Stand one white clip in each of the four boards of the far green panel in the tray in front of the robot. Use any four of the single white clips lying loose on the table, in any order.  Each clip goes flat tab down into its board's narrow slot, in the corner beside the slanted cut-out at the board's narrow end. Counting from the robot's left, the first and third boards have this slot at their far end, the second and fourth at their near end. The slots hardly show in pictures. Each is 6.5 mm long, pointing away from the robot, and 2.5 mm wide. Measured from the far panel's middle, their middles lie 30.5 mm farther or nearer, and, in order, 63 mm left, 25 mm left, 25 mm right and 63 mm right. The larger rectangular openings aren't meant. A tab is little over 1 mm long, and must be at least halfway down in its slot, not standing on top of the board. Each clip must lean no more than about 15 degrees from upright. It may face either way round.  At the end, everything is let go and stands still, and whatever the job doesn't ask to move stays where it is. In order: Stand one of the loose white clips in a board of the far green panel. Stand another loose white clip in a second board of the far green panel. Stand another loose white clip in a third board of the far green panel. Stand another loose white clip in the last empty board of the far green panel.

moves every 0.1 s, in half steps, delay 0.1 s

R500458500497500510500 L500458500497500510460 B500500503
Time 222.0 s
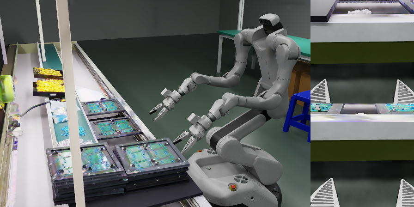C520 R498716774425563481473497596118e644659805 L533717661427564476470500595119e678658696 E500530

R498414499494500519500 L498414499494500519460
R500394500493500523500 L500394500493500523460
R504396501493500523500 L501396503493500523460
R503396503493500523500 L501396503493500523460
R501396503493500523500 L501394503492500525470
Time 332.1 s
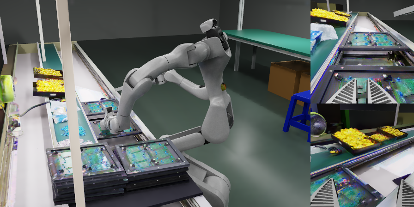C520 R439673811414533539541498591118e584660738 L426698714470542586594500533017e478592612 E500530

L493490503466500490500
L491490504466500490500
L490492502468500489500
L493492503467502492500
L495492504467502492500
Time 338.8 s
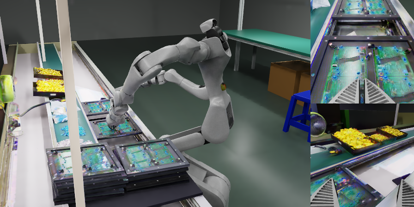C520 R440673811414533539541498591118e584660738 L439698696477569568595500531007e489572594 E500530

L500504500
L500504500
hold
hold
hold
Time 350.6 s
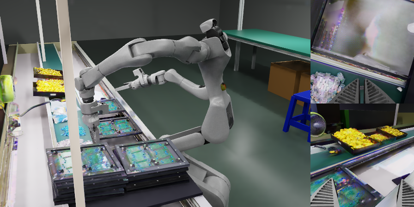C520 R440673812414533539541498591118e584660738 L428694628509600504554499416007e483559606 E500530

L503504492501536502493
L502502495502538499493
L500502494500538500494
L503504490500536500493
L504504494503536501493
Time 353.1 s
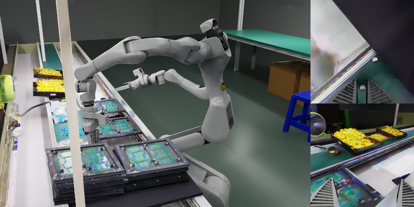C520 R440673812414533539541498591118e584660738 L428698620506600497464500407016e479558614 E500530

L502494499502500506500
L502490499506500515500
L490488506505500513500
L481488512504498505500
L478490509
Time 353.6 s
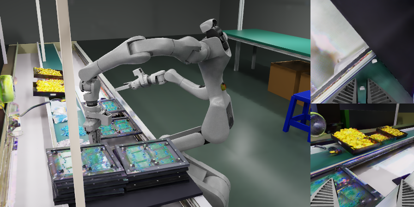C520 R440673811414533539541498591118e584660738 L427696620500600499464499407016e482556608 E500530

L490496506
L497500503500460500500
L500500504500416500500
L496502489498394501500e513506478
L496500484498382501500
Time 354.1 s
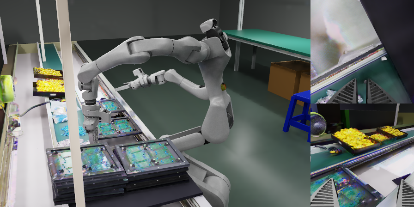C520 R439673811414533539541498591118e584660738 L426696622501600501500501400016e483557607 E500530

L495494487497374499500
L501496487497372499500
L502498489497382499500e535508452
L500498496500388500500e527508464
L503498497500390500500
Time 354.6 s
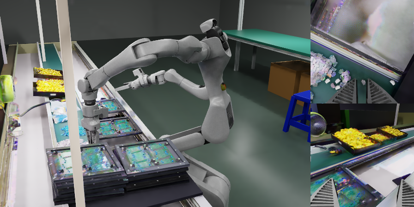C520 R439673811414533539541498591118e584660738 L425696622501600501584500446016e488558599 E500530

L502498495498394501500
L500498494498394501500
L503504490497396499500
L506508487497398497500
L509508484497398497500
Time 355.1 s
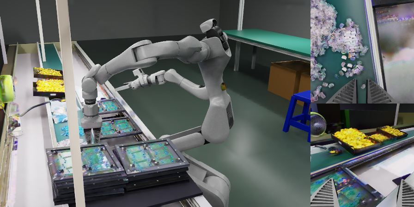C520 R439673811414533539541498591118e584660738 L424694624499600503593500536016e488559599 E500530

L512510476494398496500e480510521
L516514475493398494500e480512521
L503504481495392498500
L507502484497380497500
L509502484495408493500
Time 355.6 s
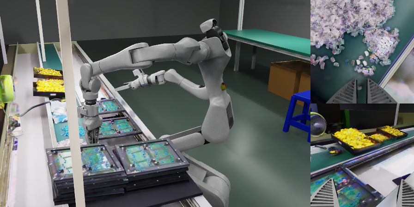C520 R440673811414533539541498591118e584660738 L424696624498600502548499588016e484561602 E500530

L502496484494434491500e479496530
L496496484494460491500e477492539
L483494489496488500500
L489498498
L497504499
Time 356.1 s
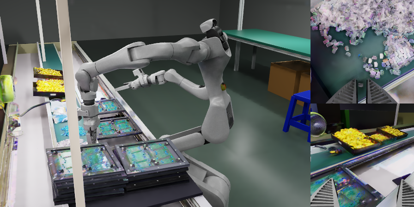C520 R440673811414533539541498591118e584660738 L424696622502600500521499598016e482561607 E500530

L499506498
L501506497e495494510
L501504497e495492510
L493494505
L496494506
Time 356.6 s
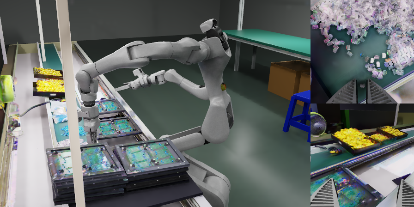C520 R440673811414533539541498591118e584660738 L424697621501600500521500598017e481561608 E500530

hold
hold
hold
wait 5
L502504499500510500500
L503506497500520500500
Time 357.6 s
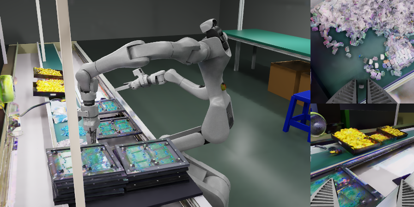C520 R440673811414533539541498591118e584660738 L424697621501600500523500597017e481560608 E500530

L503504501502514499500
L503504501
L500504500e494494513
L499504498e494492513
L489498504
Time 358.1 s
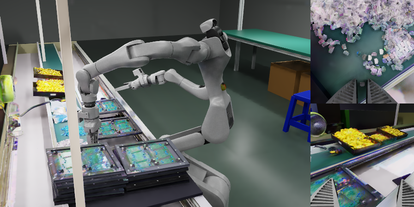C520 R440673811414533539541498591118e584660738 L425698621502600500529499596016e481560608 E500530

L493500503
L496502501
L496504500
L496504500
L497504499
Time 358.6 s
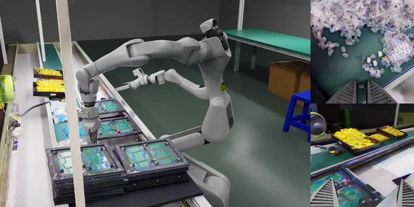C520 R440673811414533539541498591118e584660738 L424698621502600501529499596016e481560609 E500530

hold
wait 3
L499502498498500501484
L499502498498500501483
L500500500500500500494
L500500500500500500494
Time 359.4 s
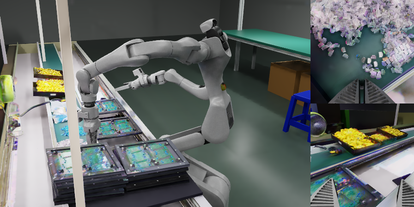C520 R440673811414533539541498591118e584660738 L424699621501600500529499596007e481559609 E500530

L500500500500500500494
L500494500
L500488500
L499476498
L501468497
L500476500
L500490500e499488509
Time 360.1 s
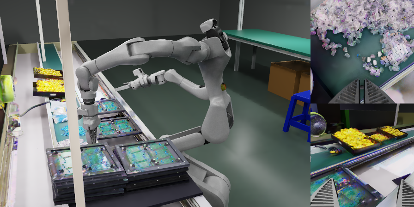C520 R440673811414533539541498591118e584660738 L424694621501600500529499596007e482558609 E500530

Le497492510
L493492509
L495494508
L496496506
hold
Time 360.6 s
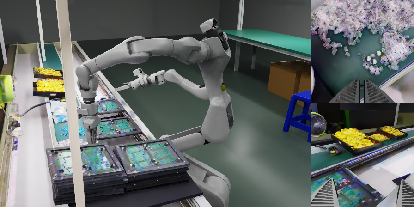C520 R439673811414533539541498591118e584660738 L424694621502600500529499596007e483556608 E500530

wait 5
L501486513503510507494
L502472527506520515494
L501476553507524519494
L500488571509522518494
L501496558508516514494
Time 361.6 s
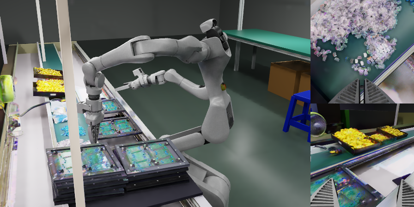C520 R439673811414533539541498591118e584660738 L425690631491599505544499590007e488554601 E500530

L502498555507516512494e514492486
L501498564508518514494e510490492
L495490569508518514494
L495492571508518514494
L500498571508518514494
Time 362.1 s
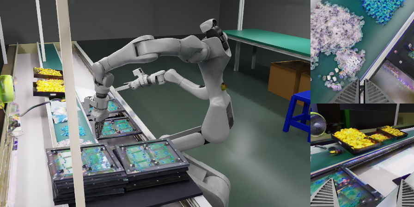C520 R439673811414533539541498591118e584660738 L425690646482598513557500582007e491553597 E500530

L502498566509516512494
L500498566509518512494
L502498572511520511494
L507500568510518509494
L505500567510516509494
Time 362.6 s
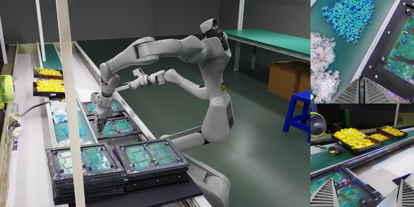C520 R439673811414533539541498591118e584660738 L426689662475594523569500573007e492555596 E500530

L505500573513518510494
L505500567510518509494
L507500568512518508494e488500513
L505500573513520510494
L506500564510518509494
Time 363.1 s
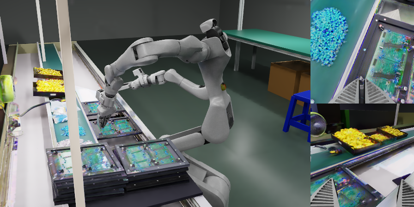C520 R439673811414533539541498591118e584660738 L427689679472589537579500561007e490556598 E500530

L507500566512518508494
L507502572514520508494
L508502564511518506494
L506504554508516505494
L504504548510514505494
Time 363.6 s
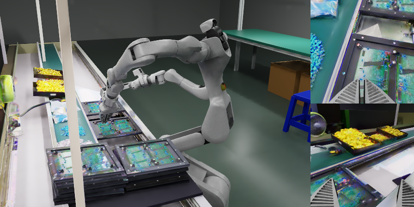C520 R439673811414533539541498591118e584660738 L428688695473583549587500548007e486558601 E500530

L503506542508512505494
L503506531506510504494
L504504526505510502494
L502506521507510502494
L501508514508510503494
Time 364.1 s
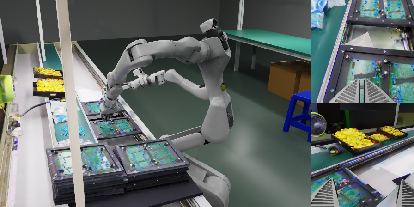C520 R439673811414533539541498591118e584660738 L429689702475579557592500540007e484560604 E500530

L502510510506508504494
L503512507505506502494
L502512506504506500494
L502512506504506500494
L503510507505508502494
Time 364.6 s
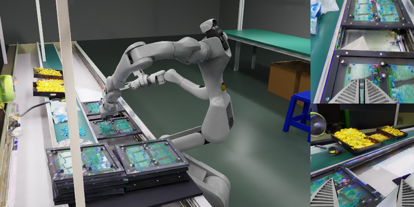C520 R439673811414533539541498591118e584660738 L429691704477575562594500535007e483563605 E500530

L502506506503506501494
L501504502
hold
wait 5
L494506513516500507494
L490512523532500511494
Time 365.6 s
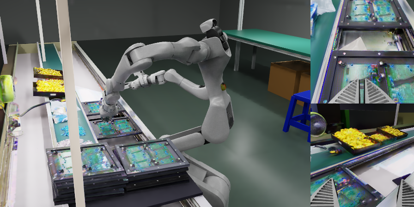C520 R439673811414533539541498591118e584660738 L428691707477571566595501532007e482568605 E500530

L493524520538500509494
L495530519536500510494
L501530513534500510494
L508530505536500510494
L510530503536500510494
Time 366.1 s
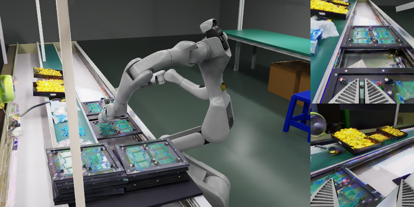C520 R439673811414533539541498591118e584660738 L424693712471542586595501532007e480587608 E500530

L511534502534500510494
L517532500519502505494
L520532496
L504514499
L498506501
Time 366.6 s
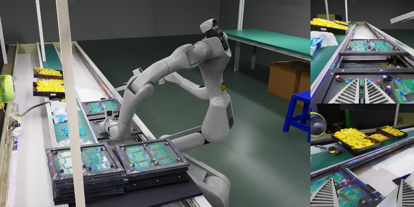C520 R439673811414533539541498591118e584660738 L426698713470527591595501531007e480604614 E500530

hold
hold
L497500499500498500514
L497500499500498500511
L497500499500500500509
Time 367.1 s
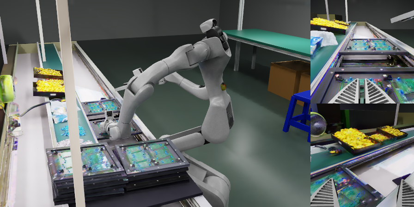C520 R439673811414533539541498591118e584660738 L426698713469527591595501532016e480605615 E500530

hold
hold
hold
L501496502485500495500
L499492503472500489500
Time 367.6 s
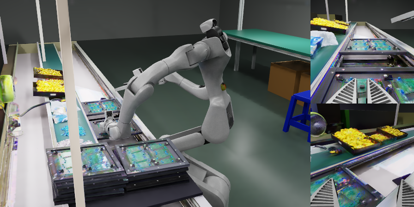C520 R439673811414533539541498591118e584660738 L426698713470530590595501532016e479600614 E500530

L496490501465500488500
L494490502463500489500
L492492501463500489500
L492492501464500490500
L492492501464500490500
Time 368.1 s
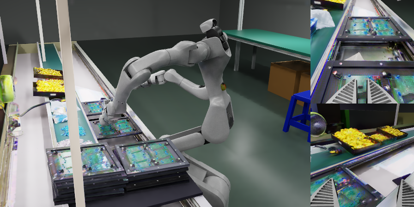C520 R439673811414533539541498591118e584660738 L426699713475560576595499532017e477578611 E500530

L495492504463502489500
L495494504463502489500
L494494507464502490500
L496496506464502490500
L494498502464502490500
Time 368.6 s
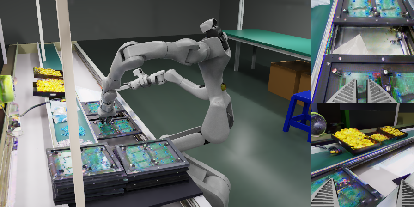C520 R439673811414533539541498591118e584660738 L426699714483583553595498532017e474563624 E500530

L494498502464502490500
L497498503463502489500
L500500504463502489500
L500502504463502489500
L503504501478502494500
